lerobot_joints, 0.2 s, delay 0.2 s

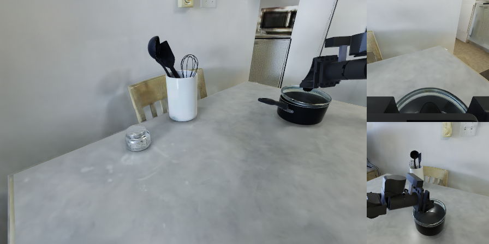R joints -26 128 90 21 0 1, 567 -277 131, 86 -42 -30, -44 -90 -1, 32. Camera 377 489 360, 67 -56 -50, -66 -75 -4
{"j1.pos": -26.2, "j2.pos": 127.6, "j3.pos": 89.6, "j4.pos": 20.7, "j5.pos": -0.2, "j6.pos": 0.9, "grip.pos": 43}

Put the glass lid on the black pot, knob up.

{"j1.pos": -26.2, "j2.pos": 127.8, "j3.pos": 89.6, "j4.pos": 20.7, "j5.pos": -0.2, "j6.pos": 0.9, "grip.pos": 31}
